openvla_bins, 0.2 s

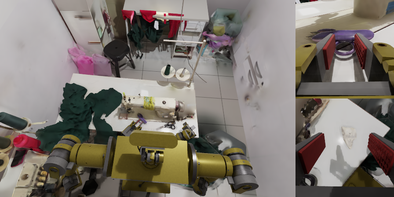R 350 252 1268, 33 8 94, 57 78 -27, 64. L -63 202 1339, 57 -52 64, 79 56 -25, 29. Camera 1326, 1 -42 -91

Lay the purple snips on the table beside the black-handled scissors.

128 128 128 128 128 128 203 127 126 118 128 128 128 76
